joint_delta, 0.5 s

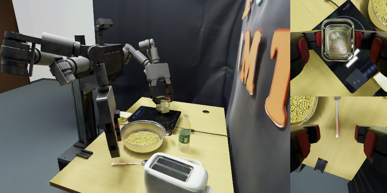R joints 30 26 141 112 95 -68 -160, 362 -489 119, 12 5 -99, 40 -92 0, 106. L joints -145 -101 148 -110 -39 117 -45, 454 60 154, 29 -29 -91, -69 -73 1, 58. Camera 750 -1147 652, -32 88 -34, 94 34 0

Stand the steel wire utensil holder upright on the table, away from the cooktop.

L466533444652540426549489
